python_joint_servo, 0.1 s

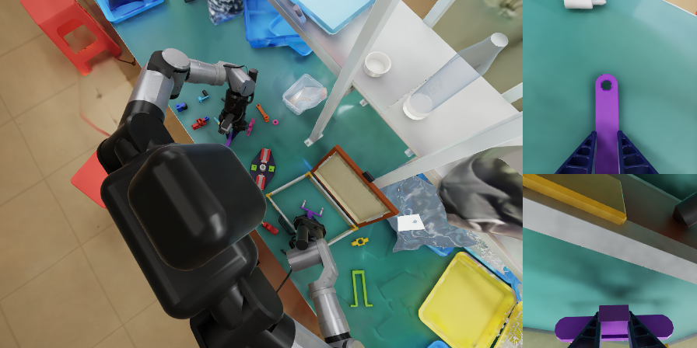R joints -28 -66 64 -123 -20 47 140, 307 -175 31, 35 21 -91, -50 86 1, 22. L joints -48 60 -69 -66 106 78 -129, 237 303 16, -50 -28 -82, -50 86 1, 18. Camera 118 -109 1044, 13 19 -97, 81 -58 0
right.servo_j([-0.494, -1.157, 1.123, -2.140, -0.357, 0.828, 2.442])
right.gripper.move(0.022)
left.servo_j([-0.844, 1.049, -1.207, -1.155, 1.852, 1.364, -2.252])
left.gripper.move(0.018)

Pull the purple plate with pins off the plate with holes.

right.servo_j([-0.493, -1.154, 1.127, -2.135, -0.353, 0.827, 2.442])
right.gripper.move(0.000)
left.gripper.move(0.000)
